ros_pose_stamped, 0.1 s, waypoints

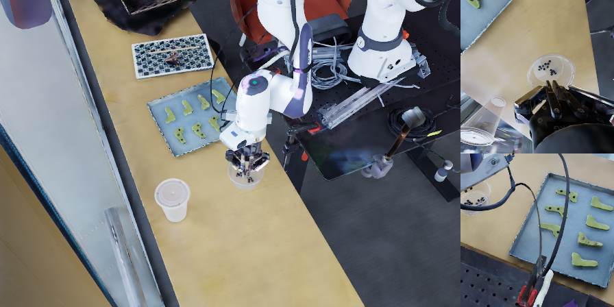R 516 181 58, 8 13 -99, -89 46 -1, 12. Camera 849 869 1241, -22 -54 -82, -93 38 0
pose: {position: {x: 0.5157, y: 0.1807, z: 0.0579}, orientation: {x: -0.517, y: 0.852, z: 0.037, w: 0.069}}
gripper: {position: 0.0116}

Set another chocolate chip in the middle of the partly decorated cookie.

pose: {position: {x: 0.5088, y: 0.1787, z: 0.0389}, orientation: {x: -0.463, y: 0.876, z: 0.074, w: 0.115}}
gripper: {position: 0.0121}
